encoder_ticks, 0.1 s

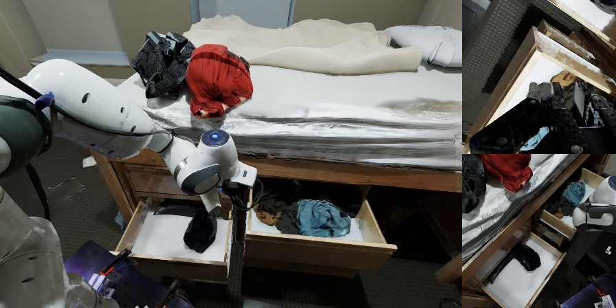R joints -26 1 2 -144 6 160 6, 480 -212 -252, 21 -5 -98, 59 81 8, 20. Camera 21 -434 403, 68 36 -64, 47 -88 0
1756,2064,2069,410,2119,3867,2114,20

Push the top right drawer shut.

1753,2160,2046,455,2090,3917,2151,13
